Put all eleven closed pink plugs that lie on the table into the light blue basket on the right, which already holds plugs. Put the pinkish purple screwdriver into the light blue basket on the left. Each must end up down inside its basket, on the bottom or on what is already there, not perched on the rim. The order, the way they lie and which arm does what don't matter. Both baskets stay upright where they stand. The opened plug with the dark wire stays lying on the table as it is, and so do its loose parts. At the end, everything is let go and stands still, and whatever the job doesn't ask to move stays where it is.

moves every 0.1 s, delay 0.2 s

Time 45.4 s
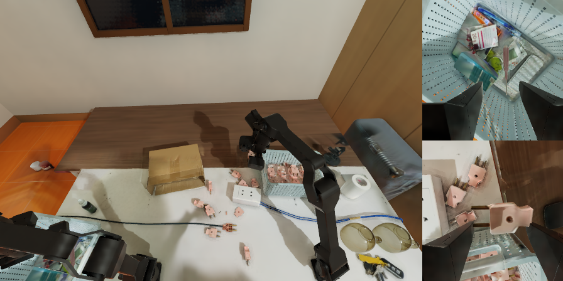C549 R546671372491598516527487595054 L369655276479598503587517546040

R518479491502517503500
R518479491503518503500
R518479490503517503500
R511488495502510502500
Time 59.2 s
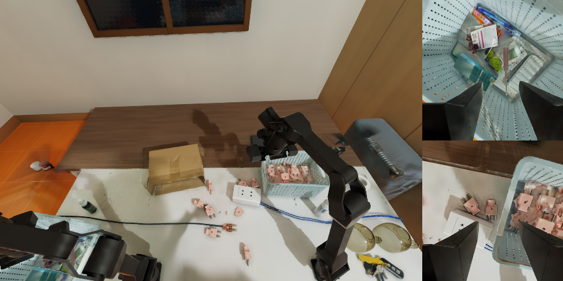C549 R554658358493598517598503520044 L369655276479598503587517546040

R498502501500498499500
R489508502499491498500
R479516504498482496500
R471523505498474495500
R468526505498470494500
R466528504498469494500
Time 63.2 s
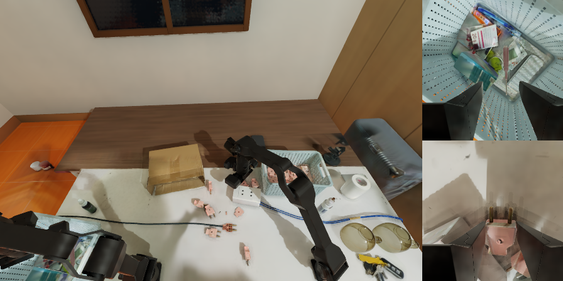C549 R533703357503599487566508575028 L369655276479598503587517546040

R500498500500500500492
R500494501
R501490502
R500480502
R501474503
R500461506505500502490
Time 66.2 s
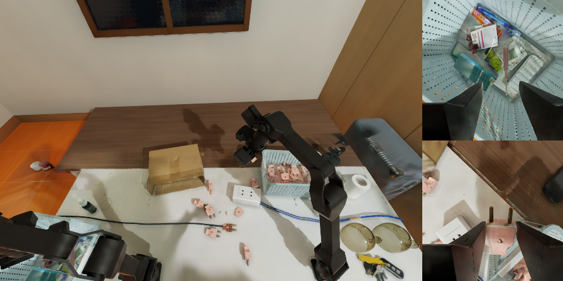C549 R542659368489596525578493562028 L369655276479598503587517546040

R589514497491547503490
R557509494494531502490
R522504496497513501490
R504500499
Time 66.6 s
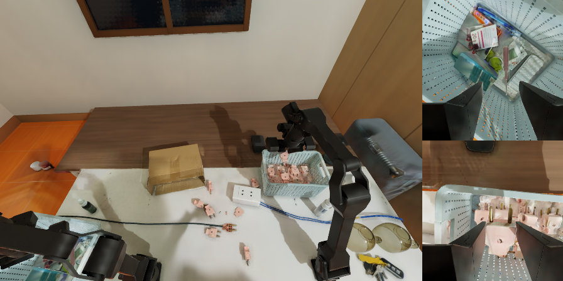C549 R580664370500599515600501499028 L369655276479598503587517546040

hold
hold
hold
hold
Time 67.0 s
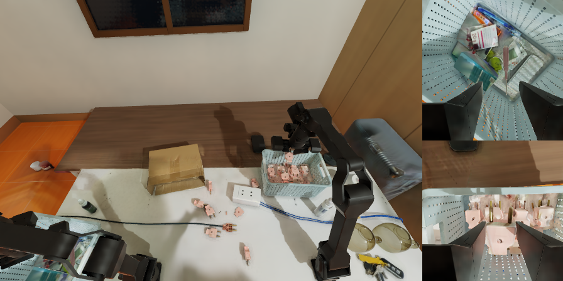C549 R583665370500599514600501492028 L369655276479598503587517546040

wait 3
R500513500496500500490
R499535500488499499490
R500542499485500498490
R500524499491500499490
R501504500
hold
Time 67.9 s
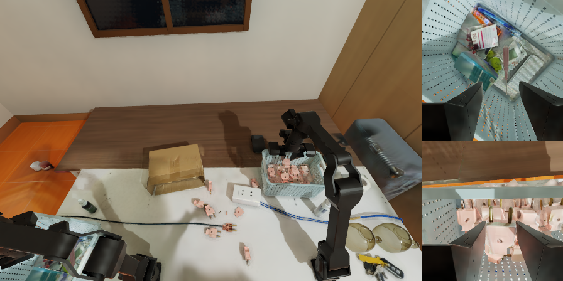C549 R583676369502600499600498493028 L369655276479598503587517546040

hold
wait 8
R499506501
R500512500
R500515501
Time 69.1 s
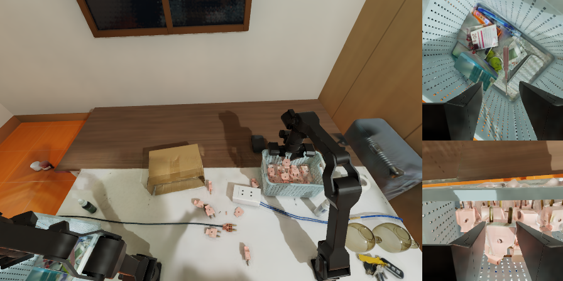C549 R583677369502600499600498493028 L369655276479598503587517546040

R500515500
R499515500
R500515500
R500509501501500500514
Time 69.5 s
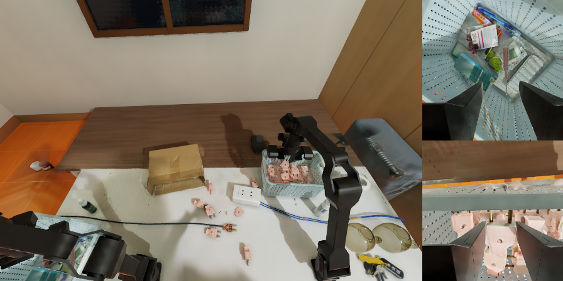C549 R583682369502600499600498493028 L369655276479598503587517546040

R500502501500500500513
R500499500500500500510
hold
R497487499501498499500
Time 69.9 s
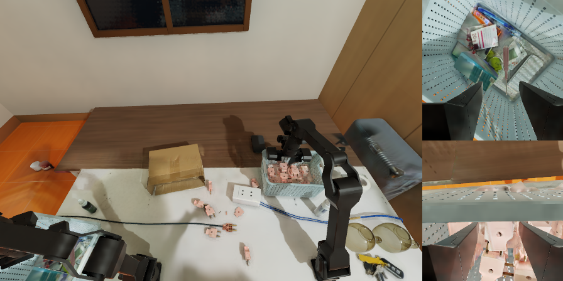C549 R583685369502600499600498493041 L369655276479598503587517546040

R494472498502496499500
R488467496505489499500
R483469494507484499500
R480472494508481498516
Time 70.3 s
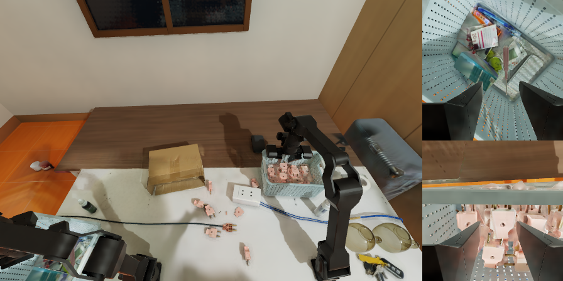C549 R581678369502600501600498498039 L369655276479598503587517546040

R479473493508481498516
R478475493508482499506
R477475493508482499500
R477475492508482499500
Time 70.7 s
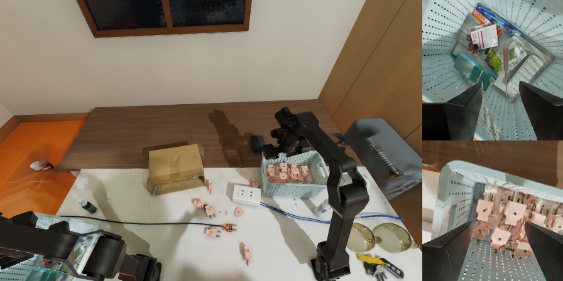C549 R573667367502599513597496522055 L369655276479598503587517546040

R478475493508482499500
R478475493508481500500
R478475493508481500500
R477476492508481500500
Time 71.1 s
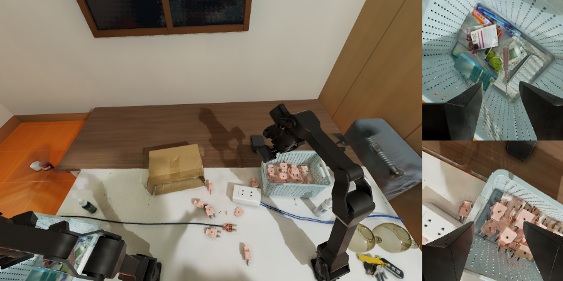C549 R564657364497597523589492545053 L369655276479598503587517546040

R477475492508482500500
R477476492507482500500
R478476493507482500500
R487485496505489500500
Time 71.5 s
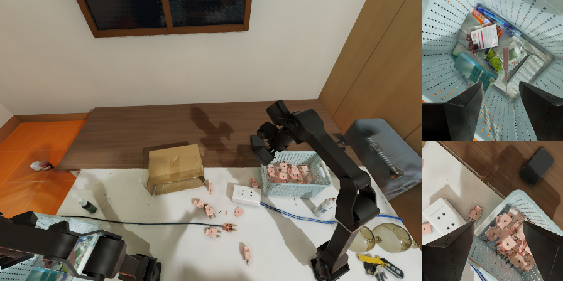C549 R555647361490594532574486565053 L369655276479598503587517546040

R496495499502496500500
hold
hold
hold
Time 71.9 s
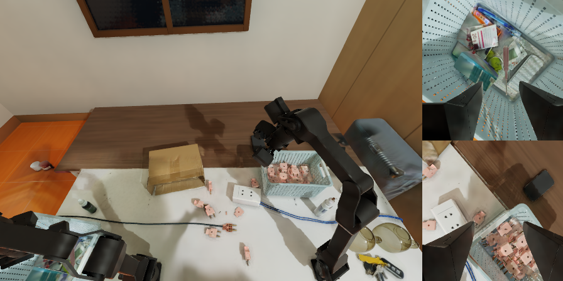C549 R551642360485592536565482574053 L369655276479598503587517546040

hold
R499506501499499498500
R497522504495493493500
R493542506491485486500
R492560506487479480500
R492571503483474476500
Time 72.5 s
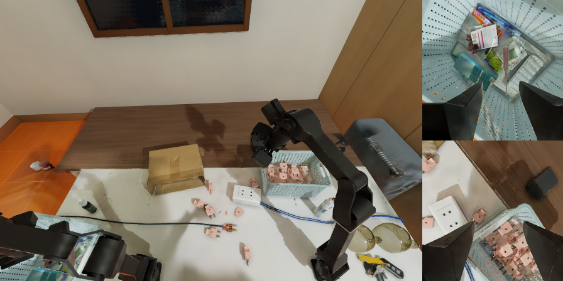C549 R550648361488594531560482578053 L369655276479598503587517546040

R495575499481471476500
R498572494481470478500
R500563491482473482500
R502548491484478486500
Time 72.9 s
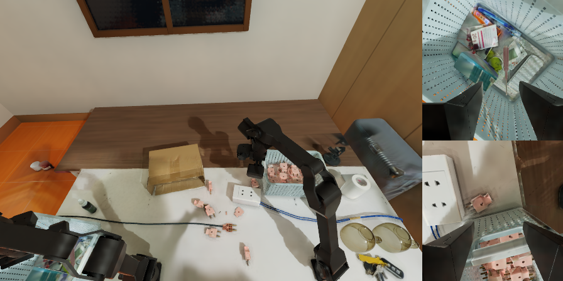C549 R547675362512599508522489597053 L369655276479598503587517546040

R501529494490487491500
R501511498496495496500
hold
hold
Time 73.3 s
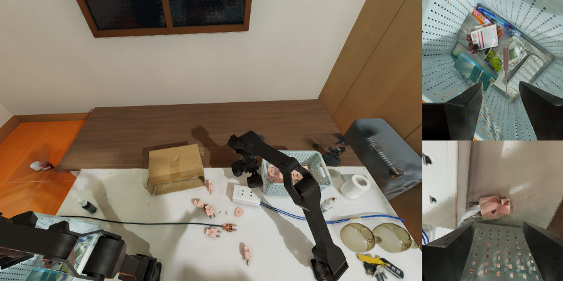C549 R547693359528596496495505600053 L369655276479598503587517546040

hold
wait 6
R500505498501495495500
R500510497502490491500
R501512498502491492500
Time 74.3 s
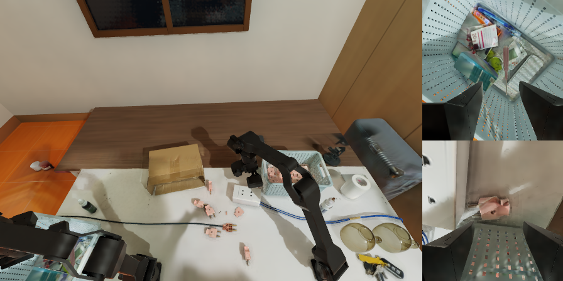C549 R547693359530595497495505600053 L369655276479598503587517546040

R503513499502494495500
R505513501501498498500
R505513500
R505512500
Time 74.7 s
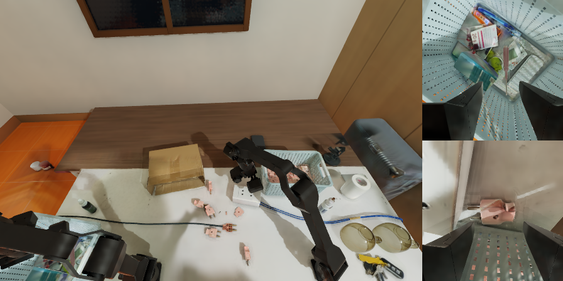C549 R548698358538592502485504599053 L369655276479598503587517546040

R506513500
R503508500500500500476
R501504501501500500476
R500502500500500500488
